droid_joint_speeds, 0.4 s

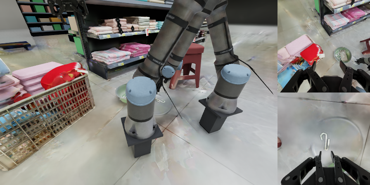R joints -45 -119 -133 -17 89 190, 398 -45 89, 1 -1 -100, -56 83 -1, 38. L joints -24 -66 -104 -88 63 62, 381 471 607, 49 -1 -87, 0 -100 2, 87. Camera -355 377 632, 80 -27 -54, -31 -95 0

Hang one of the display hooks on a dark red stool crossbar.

[0.00, 0.00, 0.01, -0.01, 0.00, -0.02, 0.57, 0.00, 0.00, 0.00, 0.00, 0.00, 0.00, 0.00]
